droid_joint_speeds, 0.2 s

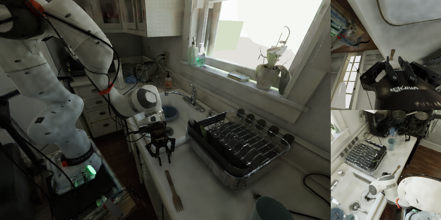R joints -37 -8 1 -156 -69 132 138, 246 -336 49, -31 -63 -71, 90 -44 1, 34. Camera -3 -599 553, 58 60 -54, 72 -70 0

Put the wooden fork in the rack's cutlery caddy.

[-0.03, 0.03, 0.01, 0.01, -0.03, 0.02, 0.02, 0.60]
